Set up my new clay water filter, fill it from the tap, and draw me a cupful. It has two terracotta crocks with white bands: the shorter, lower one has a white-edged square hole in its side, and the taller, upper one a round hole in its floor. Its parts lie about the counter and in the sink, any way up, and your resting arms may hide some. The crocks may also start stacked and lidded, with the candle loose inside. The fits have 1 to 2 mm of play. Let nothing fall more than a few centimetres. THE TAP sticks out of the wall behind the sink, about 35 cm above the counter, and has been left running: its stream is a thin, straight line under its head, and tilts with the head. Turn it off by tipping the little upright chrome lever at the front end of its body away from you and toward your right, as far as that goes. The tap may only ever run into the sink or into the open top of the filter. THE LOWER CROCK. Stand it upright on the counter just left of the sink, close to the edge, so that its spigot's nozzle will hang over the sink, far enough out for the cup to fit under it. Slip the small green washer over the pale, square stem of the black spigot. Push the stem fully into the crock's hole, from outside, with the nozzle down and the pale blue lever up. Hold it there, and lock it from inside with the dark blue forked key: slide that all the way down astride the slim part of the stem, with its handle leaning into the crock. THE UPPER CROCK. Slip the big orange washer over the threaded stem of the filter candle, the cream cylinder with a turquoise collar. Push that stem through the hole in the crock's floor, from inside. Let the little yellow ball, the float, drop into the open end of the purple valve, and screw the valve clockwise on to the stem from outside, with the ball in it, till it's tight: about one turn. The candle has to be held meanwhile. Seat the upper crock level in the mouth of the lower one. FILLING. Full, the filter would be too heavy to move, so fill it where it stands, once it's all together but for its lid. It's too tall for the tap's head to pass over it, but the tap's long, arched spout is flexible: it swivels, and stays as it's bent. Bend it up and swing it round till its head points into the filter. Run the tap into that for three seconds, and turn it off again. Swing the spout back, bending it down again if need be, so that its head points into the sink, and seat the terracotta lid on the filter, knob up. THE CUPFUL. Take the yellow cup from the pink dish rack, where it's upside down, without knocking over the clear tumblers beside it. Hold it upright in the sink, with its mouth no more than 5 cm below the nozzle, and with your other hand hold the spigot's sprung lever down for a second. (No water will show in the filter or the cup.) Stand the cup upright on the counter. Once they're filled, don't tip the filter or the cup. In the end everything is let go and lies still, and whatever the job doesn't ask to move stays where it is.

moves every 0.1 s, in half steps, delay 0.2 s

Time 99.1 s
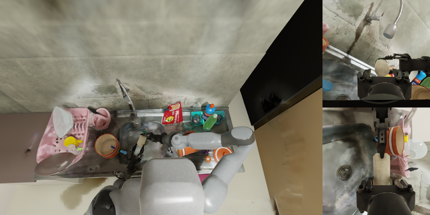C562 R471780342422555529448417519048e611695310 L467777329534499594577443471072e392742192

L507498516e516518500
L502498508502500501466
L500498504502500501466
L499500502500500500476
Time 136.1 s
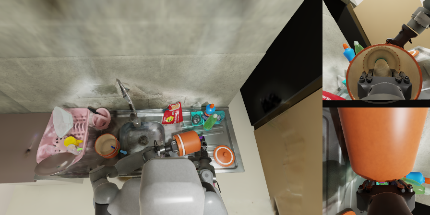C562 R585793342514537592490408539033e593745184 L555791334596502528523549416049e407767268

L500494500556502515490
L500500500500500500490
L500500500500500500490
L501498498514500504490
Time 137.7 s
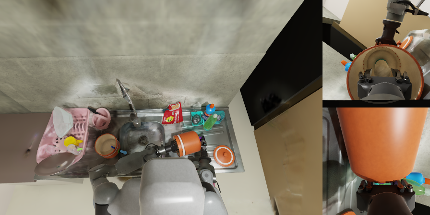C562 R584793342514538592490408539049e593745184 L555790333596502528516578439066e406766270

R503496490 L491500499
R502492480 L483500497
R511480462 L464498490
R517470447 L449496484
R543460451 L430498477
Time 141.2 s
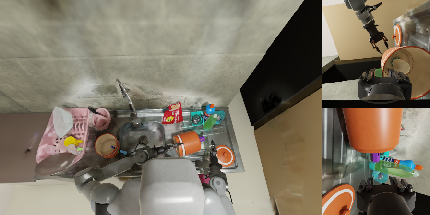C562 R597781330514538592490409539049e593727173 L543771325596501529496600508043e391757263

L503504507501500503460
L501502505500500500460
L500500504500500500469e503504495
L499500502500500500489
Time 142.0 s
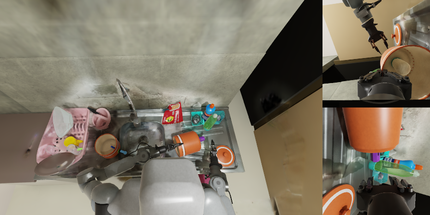C562 R597781330514538592490409539049e593727173 L545772326596502529496600508005e393759264

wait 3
L499490502
L499482502
L497460501
L495442501500498500497
L449434500497496505497
L404440496492494509497
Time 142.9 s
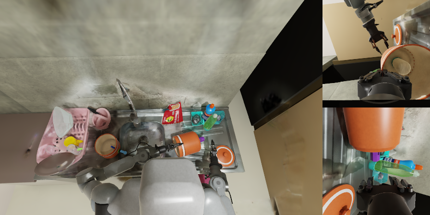C562 R597781330514538592490409539049e593727173 L544769326596504529494600507005e391757263

L379450496492492514497
L381448489492494514497
L378450486491494515497e416382434
L378450490490492517497e427368431
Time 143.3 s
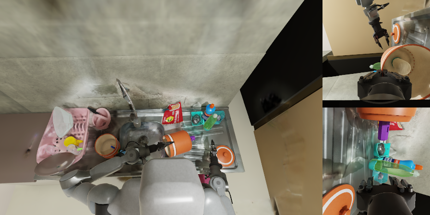C562 R597781330514538592490409539049e593727173 L525761326593514533485599499005e377742257

L379452488489492519497
L379454488490494520497
L380452491489494522497
L379450496490492524497
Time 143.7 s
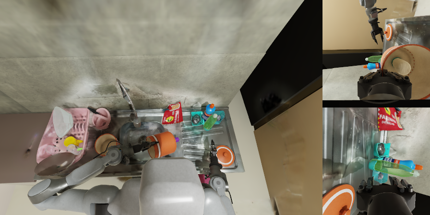C562 R597781330514538592490409539049e593727173 L499753323589530535472595488005e363713243

L377446499487490530497
L378446502485490533497
L384440510485490537497e549364434
L385440517483488541497e553378455
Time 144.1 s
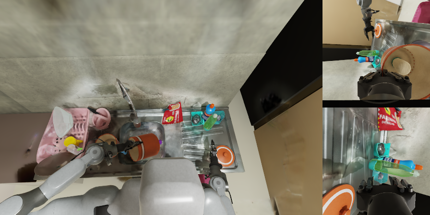C562 R597781330514538592490409539049e593727173 L477746321581548535458588477005e361681229

L394444525483488541497
L403448530483488541497
L415452538481488540497
L420454541478488541497e547414554
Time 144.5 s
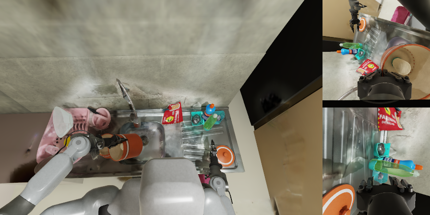C562 R597781330514538592490409539049e593727173 L452735322559575530436565459005e372654221

L416464550472488546497e559408589
L411470563469486552497
L409508571467486555497
L410544570467486555497e582450667
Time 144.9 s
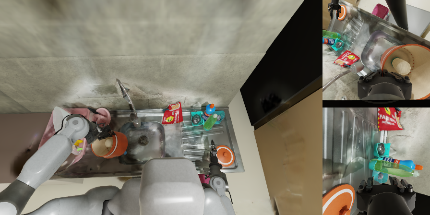C562 R597781330514538592490409539049e593727173 L434729328529594516424533443004e383636234

L445562542479492532497e527500619
L482558522494498510497
L495556509
L498558503
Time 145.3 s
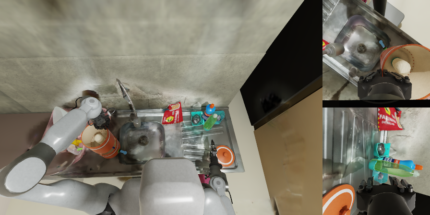C562 R597781330514538592490409539049e593727173 L420738338500600499424499435005e396626259

L499544502e477524519
L497528498e478522513
L498510503
L498500503
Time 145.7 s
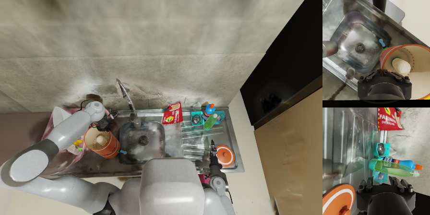C562 R597781330514538592490409539049e593727173 L420748338499600498424499435005e394629264

L497498505
L497496505
L497496505
L497496505
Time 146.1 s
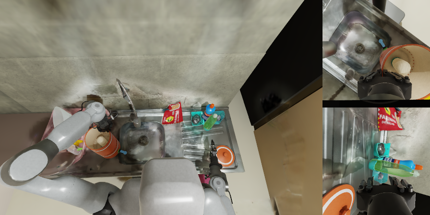C562 R597781330514538592490409539049e593727173 L420749338499600498424498436005e393630265

L497496505
L497498505
hold
hold
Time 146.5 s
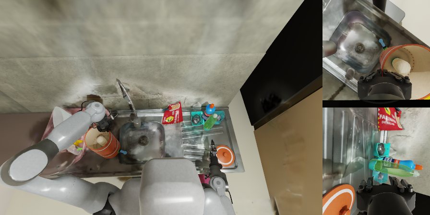C562 R597781330514538592490409539049e593727173 L420749338499600498424498435005e393630265

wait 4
L500502500
L500504500
L502510501
L502514501
L501512498
L501512498
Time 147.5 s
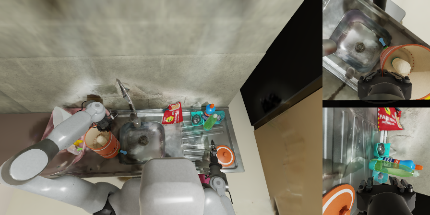C562 R597781330514538592490409539049e593727173 L420750339499600499424499435005e393630265

L501514498
L502512497e486512503
L502514497e486514503
L500516496
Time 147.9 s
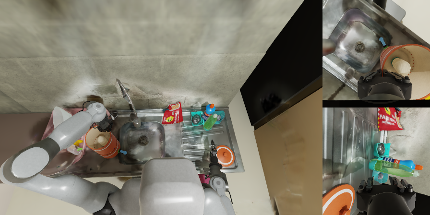C562 R597781330514538592490409539049e593727173 L420752339499600499424499435005e392631266

L500514496
L502512497
L500514496
L500514496
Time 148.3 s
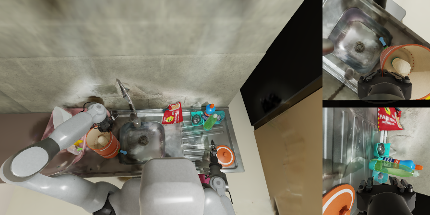C562 R597781330514538592490409539049e593727173 L420754339499600499424499435005e391633267

L501510498
L499506497
L499506497
L500506496
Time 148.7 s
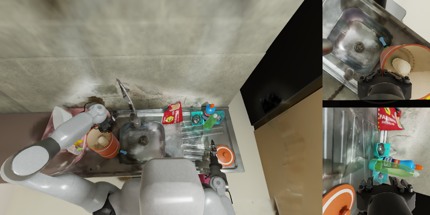C562 R597781330514538592490409539049e593726173 L420755339499600499424499435005e391633268

L500506496
L500506496
L500506496
L500500500
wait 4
R492492493501494503500 L501500498500500500539
R487482487500488507500 L501500498500500500539
R474458473496476514500 L501500498500500500531
R463438464495464520500 L500500500500500500511
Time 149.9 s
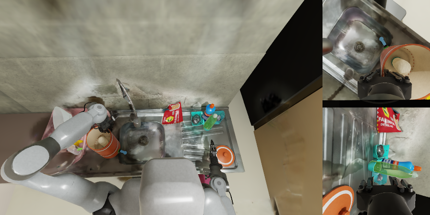C562 R595780329510537592491408538049e593723172 L420755339499600499424499435021e391633268

R457418463492458521495 L500490500
R454412463488456523495 L500482500
R446412482487460522494 L499456502
R446420496483464520500 L501436503
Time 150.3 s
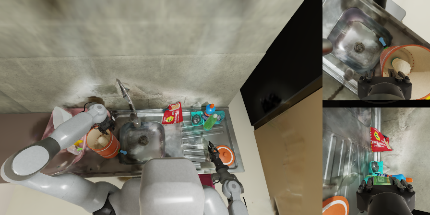C562 R585766323478540589498408540047e597706169 L420755339499600499424498435042e391633267

R427426513482466519495e586432563 L502422508503498499500
R420430525480468518500 L503422507504494498500
R400438538480470518495 L521444508504472486506e489500472
R392442552482472519500 L540468507502454473506e477512479
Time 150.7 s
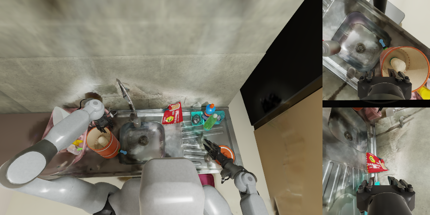C562 R572750323451543576504414551041e610692178 L421743339500600498425499434042e392630263

R382452558483474520500 L547486507501444468510
R380458561483476520500 L546492509499440467507
R374464562485478521500 L546498509500440465510
R372466566489480522500 L545502506499442467507
